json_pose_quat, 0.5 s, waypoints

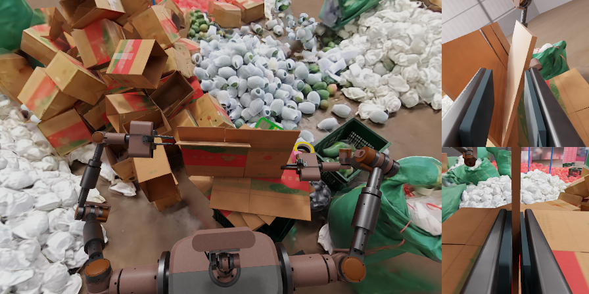R 480 -321 865, 9 99 -4, 100 -9 -1, 3. L 491 182 1113, -11 -99 -1, -86 10 -50, 17. Camera -119 12 1940, 56 -3 -83, -6 -100 -1
{"right": {"position": [0.480, -0.321, 0.865], "rotation": [0.468, -0.536, -0.484, -0.509], "gripper": 0.003}, "left": {"position": [0.491, 0.182, 1.113], "rotation": [0.384, 0.318, -0.635, 0.590], "gripper": 0.017}}

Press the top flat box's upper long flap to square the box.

{"right": {"position": [0.480, -0.320, 0.868], "rotation": [0.468, -0.535, -0.484, -0.510], "gripper": 0.000}, "left": {"position": [0.493, 0.188, 1.116], "rotation": [0.393, 0.329, -0.630, 0.584], "gripper": 0.022}}
